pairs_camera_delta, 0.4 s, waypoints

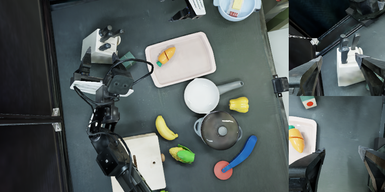R 70 -265 700, -59 25 77, -34 -94 4, 60. L -110 -110 599, -5 -94 35, 85 14 51, 60. Camera 776, 0 -10 -99

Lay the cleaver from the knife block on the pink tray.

R: position x=+0 y=+0 z=+0 rotation rx=+0.0 ry=+0.0 rz=+0.1 | L: position x=+2 y=-13 z=+22 rotation rx=-1.1 ry=+0.9 rz=+0.0
